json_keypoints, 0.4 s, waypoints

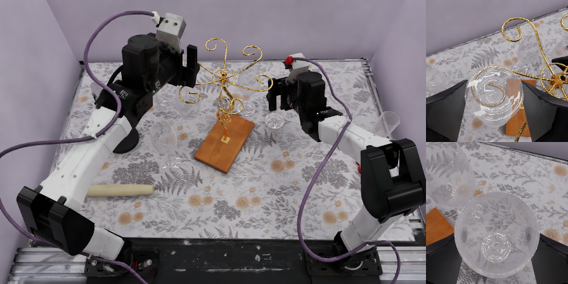R 476 -166 160, 89 27 -38, 29 -96 -1, 76. L 415 112 357, 87 -40 -27, -42 -91 1, 68. Camera -169 26 934, 52 2 -86, 0 -100 -3
{"right": {"points": [370.2, -198.0, 205.4, 462.6, -119.7, 160.5, 490.2, -211.3, 159.7]}, "left": {"points": [310.0, 160.6, 389.6, 396.4, 72.0, 357.4, 433.2, 152.4, 356.2]}}

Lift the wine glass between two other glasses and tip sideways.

{"right": {"points": [368.4, -200.6, 218.0, 464.6, -129.2, 177.0, 487.9, -206.7, 176.4]}, "left": {"points": [306.7, 162.1, 387.4, 396.7, 79.2, 358.4, 427.7, 147.0, 357.0]}}
